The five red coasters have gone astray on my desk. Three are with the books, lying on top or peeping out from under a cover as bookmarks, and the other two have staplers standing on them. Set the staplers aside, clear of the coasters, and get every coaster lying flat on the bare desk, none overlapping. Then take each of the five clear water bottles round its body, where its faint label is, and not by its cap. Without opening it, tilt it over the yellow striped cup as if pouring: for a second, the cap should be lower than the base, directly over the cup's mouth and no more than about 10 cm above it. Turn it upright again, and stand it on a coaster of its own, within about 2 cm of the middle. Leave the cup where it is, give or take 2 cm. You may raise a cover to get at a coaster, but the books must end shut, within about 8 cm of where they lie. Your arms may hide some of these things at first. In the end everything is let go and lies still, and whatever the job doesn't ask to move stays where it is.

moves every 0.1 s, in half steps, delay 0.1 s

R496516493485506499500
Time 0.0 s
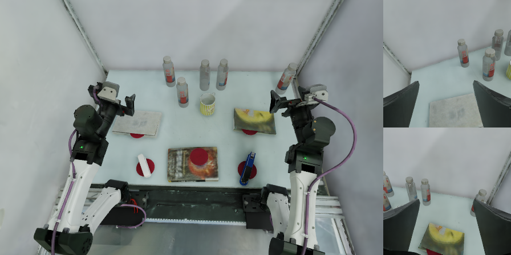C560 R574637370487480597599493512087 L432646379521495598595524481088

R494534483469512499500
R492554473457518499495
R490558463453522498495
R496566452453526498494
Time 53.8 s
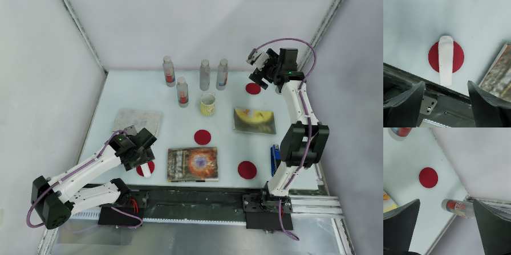C560 R575675427474553581555439558086 L439714335480590538590502543070

hold
hold
hold
L501530506500502498500
L500556510
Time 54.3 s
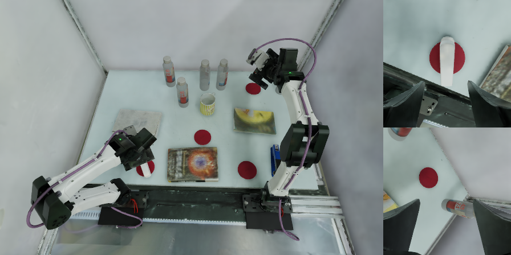C560 R575675427474553581555439558086 L438714335479590538590502544070

L500556510500504498500
L510552516501508496500
L517542523502510491500
L517548521500510492500
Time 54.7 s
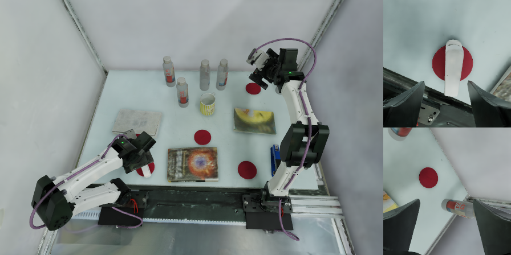C560 R575675427474553581555439558086 L436723335477590537589504545070

L518540517500510492500
L522532516500510492500
L523526513502510491500
L519524512500508492500
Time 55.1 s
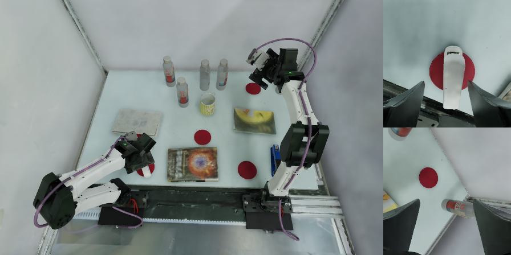C560 R575675427474553581555439558086 L435728336478590537589504545070

L516524509501508494500
L516522509499508494500
L518522506499508494500
L516522507499508494500
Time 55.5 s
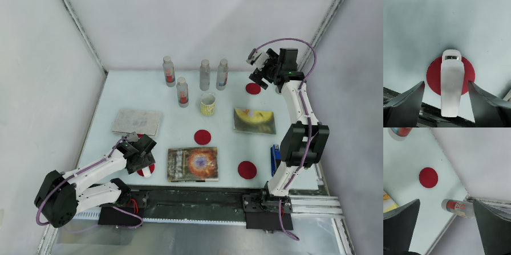C560 R575675427474553581555439558086 L436732337478590537590503544070

L516516507499508494500
L515510505499508494500
L517506504499508494500
L515504503499508494500
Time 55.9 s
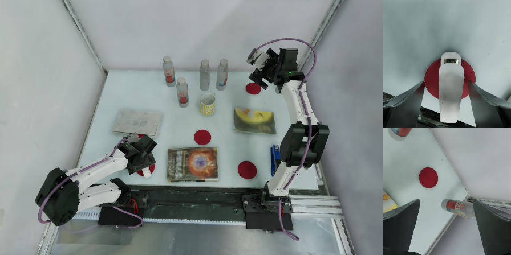C560 R575675427474553581555439558086 L436733338478590537590503544070

L515504501499508494500
L514504499497508495500
L512504499497506495500
L508504500
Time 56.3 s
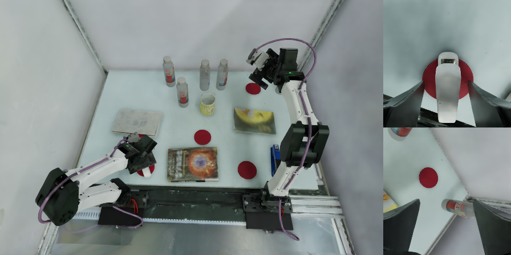C560 R575675427474553581555439558086 L437733338480591538590502543070

L506502499
hold
hold
hold
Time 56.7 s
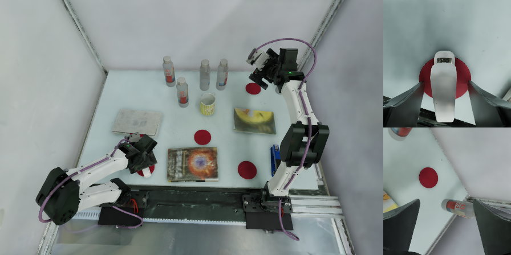C560 R575675427474553581555439558086 L438734338482591537591501541070

hold
L498500500500500502460
L498500500500500502460
L498500500500500502460
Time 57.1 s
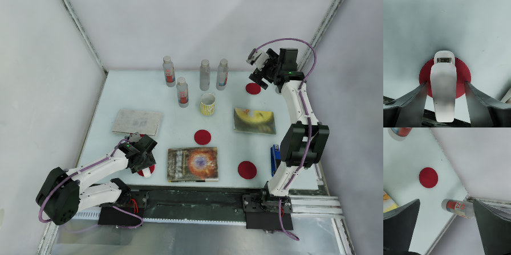C560 R575675427474553581555439558086 L438734338482591537591501541031

L498500500500498500481
L498500500500498500483
L498500500500498500483
L498500500500500500483
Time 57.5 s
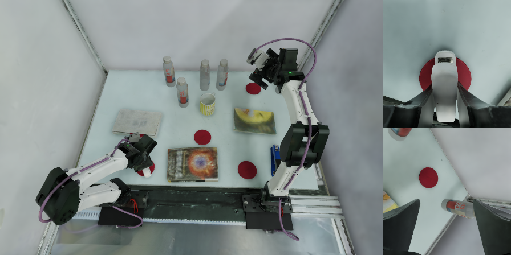C560 R575675427474553581555439558086 L438734338482591537591501541030

L498474502
L498446502
L482418512
L469396527
L444412535502500500490
L429438532498506502490
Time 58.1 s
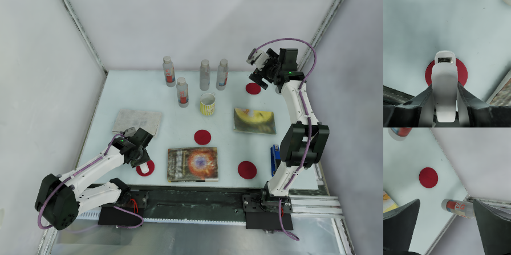C560 R575675427474553581555439558086 L435724341482591538589499545030

L428462526495510505490
L428472526497516503490
L430472534502518500490
L430474538504518499490
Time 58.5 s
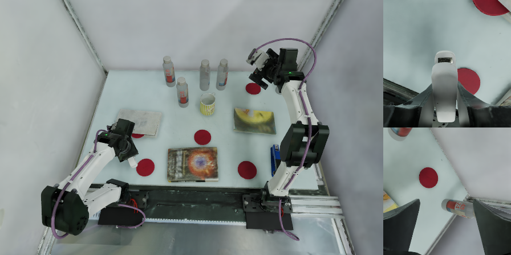C560 R575675427474553581555439558086 L422720344478592533587503548030

L429480540508518498490
L429486542510520500490
L427490540512518499490
L422496537513518501490
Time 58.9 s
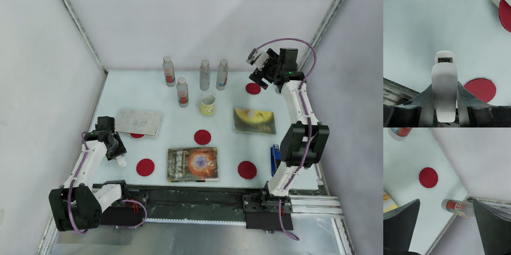C560 R575675427474553581555439558086 L409721345479593530587503549030

L422502535513520501490
L421504533513518501490
L429516532513518501490
L442524533513518503490
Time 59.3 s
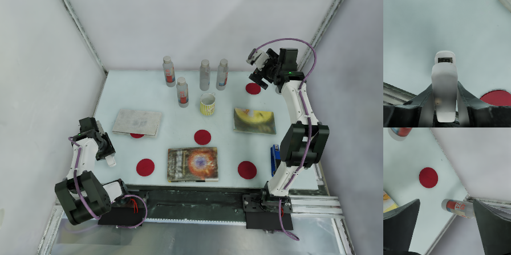C560 R575675427474553581555439558086 L396723346480593530587503548030

L452526533515518503490
L463522528515516503490
L473518528515512503490
L484516530513510503490
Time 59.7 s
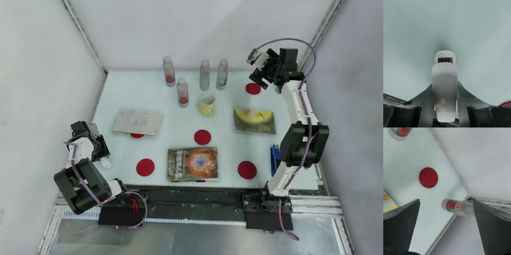C560 R575675427474553581555439558086 L389729346482593531589502545030

L492516528513510503490
L495514526511508502490
L497510523513506501490
L495508524513504501490
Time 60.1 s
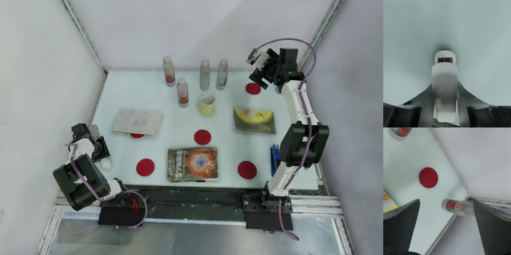C560 R575675427474553581555439558086 L388733347482593532590502543030

L495508524513504501490
L495508524511504502490
L496504521509504502490
L499502516508504500490
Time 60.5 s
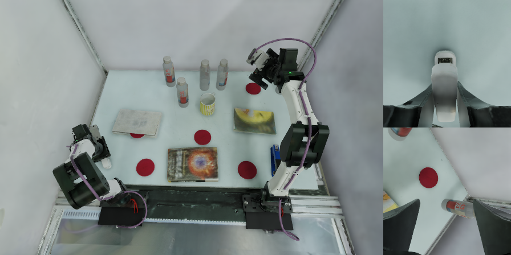C560 R575675427474553581555439558086 L388735348481592534590502543030

L501502514506504499490
L499502513506504499490
L501502514506504499490
L501502514506504499490
L501502512506504499490
L501502512506504499490
L501502512506504499490
L501502512506504501490
L501502512506504499490
L501502512506504499490
L501502512506504499490
L501502512506502499529
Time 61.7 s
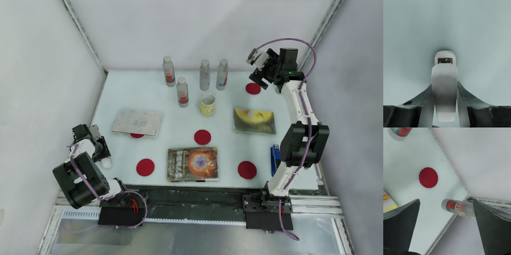C560 R575675427474553581555439558086 L388735348482592535590502543030

L501502512506502501529
L500500510506502501526
L500494508
L500494502
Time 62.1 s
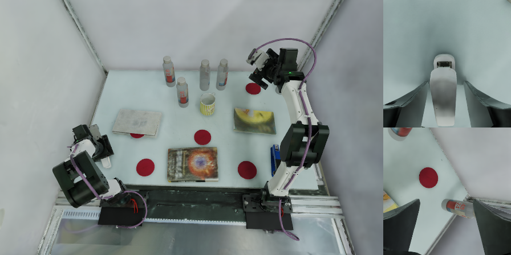C560 R575675427474553581555439558086 L388736350482591537591501542058

L502496500
L500496498
L503464493
L505430487
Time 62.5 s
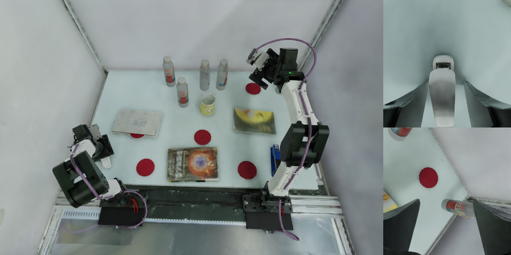C560 R575675427474553581555439558086 L388735350482591537591500542058

L511390475498502502500
L514360468498504502500
L517392466498518509500
L523436462495530513500
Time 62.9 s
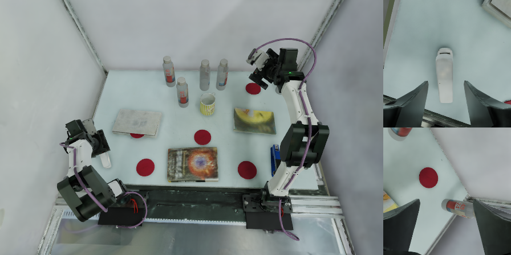C560 R575675427474553581555439558086 L387719350479588543591502541058

L527482465491540516500
L523498475492544520500
L523504485493548524494
L521502491496550528494
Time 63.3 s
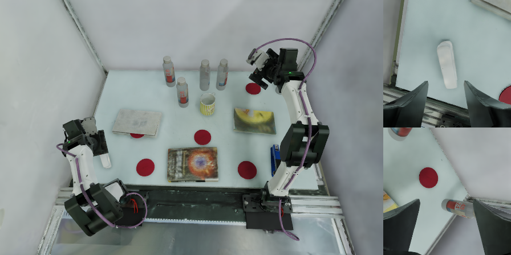C560 R575675427474553581555439558086 L390713346478585547596511526057

L518500496498550529494
L514498499499548533500
L513500501499548533500
L511498506501546534500
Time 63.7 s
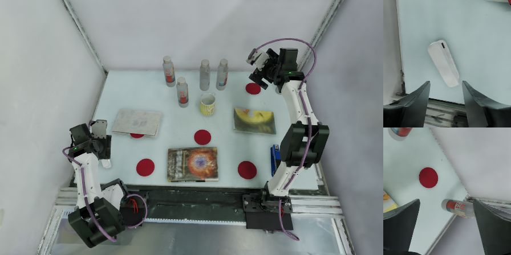C560 R575675427474553581555439558086 L394714345480582554597524499051

L512500508502546536500
L514502509502544536500
L517504513502544536494
L519506514502542538494
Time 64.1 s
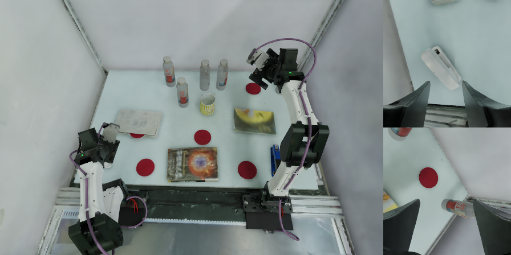C560 R575675427474553581555439558086 L398715346482578560589538476050

L522510516504542538494
L524510517504542538500
L527512519506540538500
L529510522506538538500
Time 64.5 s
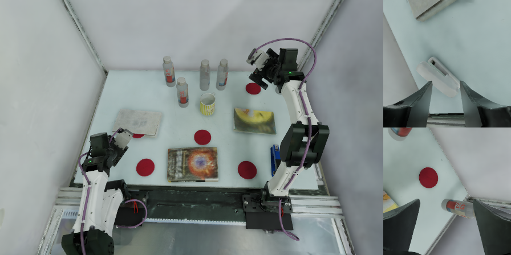C560 R575675427474553581555439558086 L404717348487574566573552457044

L532516524506538538500
L532514526508536537500
L530514532512534538495
L530512536514534538495
